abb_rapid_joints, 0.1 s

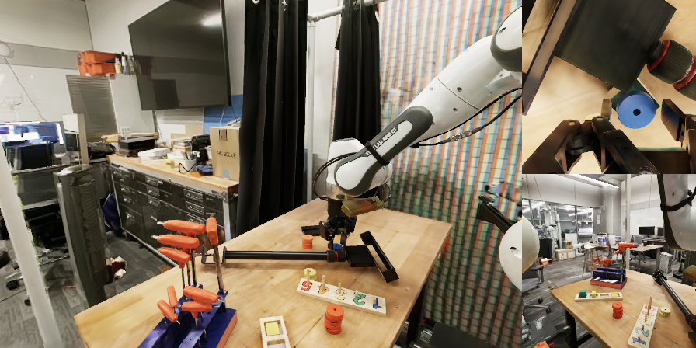R joints 101 -27 -127 -126 -32 139 13, 496 -244 43, 0 0 -100, 30 95 0, 47. Camera 135 456 475, 69 -68 -24, -71 -70 -3
MoveAbsJ [100.7,-26.7,-126.9,-125.9,-32.1,139.1,13.2], vmax, fine, tool0;
g_MoveTo 46.6;

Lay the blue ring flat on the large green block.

MoveAbsJ [100.0,-26.0,-125.9,-125.6,-30.8,138.2,12.1], vmax, fine, tool0;
g_MoveTo 46.2;
